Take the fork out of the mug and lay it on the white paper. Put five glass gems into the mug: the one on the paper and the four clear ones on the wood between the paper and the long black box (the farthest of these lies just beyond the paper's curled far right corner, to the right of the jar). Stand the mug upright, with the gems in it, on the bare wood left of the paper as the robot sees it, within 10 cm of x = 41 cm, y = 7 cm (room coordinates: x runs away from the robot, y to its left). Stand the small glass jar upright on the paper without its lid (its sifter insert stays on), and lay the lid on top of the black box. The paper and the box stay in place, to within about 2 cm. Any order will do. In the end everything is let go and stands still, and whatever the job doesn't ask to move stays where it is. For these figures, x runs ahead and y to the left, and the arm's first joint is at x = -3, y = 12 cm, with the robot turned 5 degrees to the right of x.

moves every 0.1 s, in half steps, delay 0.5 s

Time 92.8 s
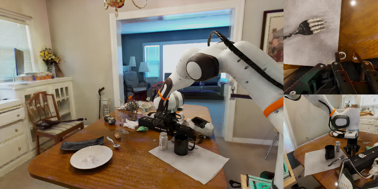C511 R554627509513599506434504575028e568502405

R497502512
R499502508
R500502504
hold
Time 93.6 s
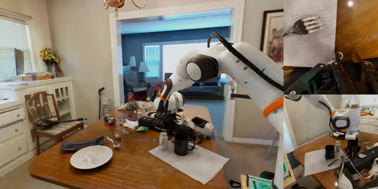C511 R553628511510599508434501575028e568503406

R500506500
R500512500
R499518502
R499520502
R499520502
R501518503
R501512503
R501506503
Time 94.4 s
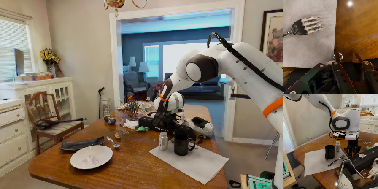C511 R553629511510599508434501575028e568503406

R501506503
R499506502
R500506500
R500506500
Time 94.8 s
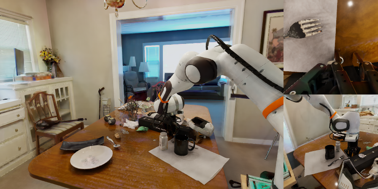C511 R553631511510599508434501575028e567505407

R500506500
R500506500
R493506501
R486506502
R480506504
R479506504
R481506503
R483504503
R482498505
R486498502
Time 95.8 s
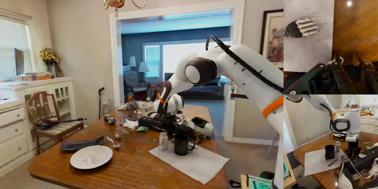C511 R551631513510599509433500574028e567506407

R490498498
R494498495
R497498492496504498500
R499498493496504498500
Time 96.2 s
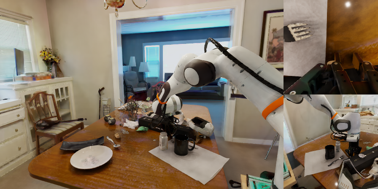C511 R549633513510599509432500574028e567507408

R499498493
R501498494
R502498496
R501498498
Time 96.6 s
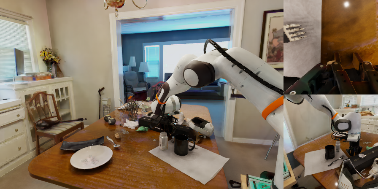C511 R547633514509599510432499573028e566508408

hold
hold
hold
hold
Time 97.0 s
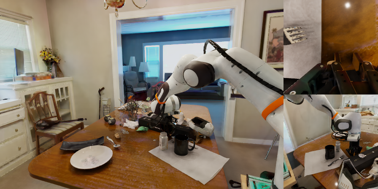C511 R547633514510599508433500574028e566508408

hold
hold
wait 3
R507486499501498498500
R512476499503496497500
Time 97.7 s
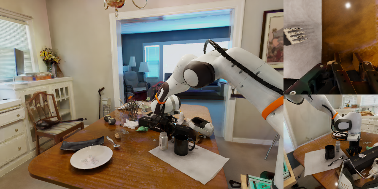C511 R547633514510599508433501574028e566508408

R519476497503496497500
R524476495503496497500
R526480492
R527482488503494499500
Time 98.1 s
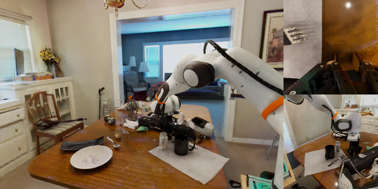C511 R547633514510599508433501574028e566508408

R527484488503494499500
R527484488504492502500
R524484491504492502500
R517484490504492502500
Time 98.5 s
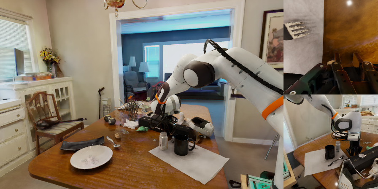C511 R549632514512599509432502573028e566508408

R512484492504494502500
R510484493504494502500
R507484494505494502500
R506484496505494502500
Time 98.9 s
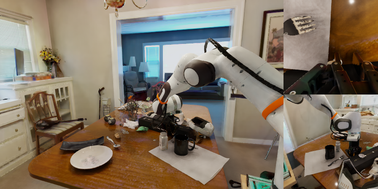C511 R552632514514599509432503573028e567507408

R505486494503496503500
R503490493
R502494496
hold
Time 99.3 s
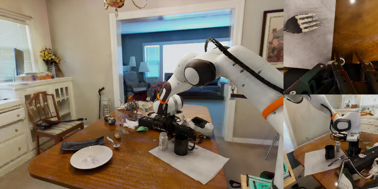C511 R553631513514599509431503572028e567506407

hold
R497504503
R497504503
R497504503
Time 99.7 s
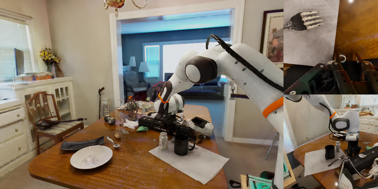C511 R554630513513599511430501571028e567504406

R497504503
R498504504
R498504504
R498504504
R500504504
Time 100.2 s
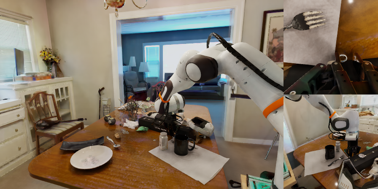C511 R554629512512599511430501571028e568503406

R500504504
R500504504
R500504504
R498502504
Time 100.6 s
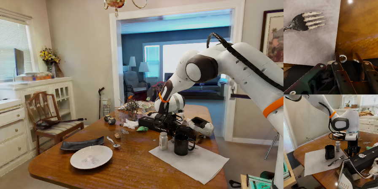C511 R554629512512599511430501571028e568503406

R498500504
R498500504
hold
hold
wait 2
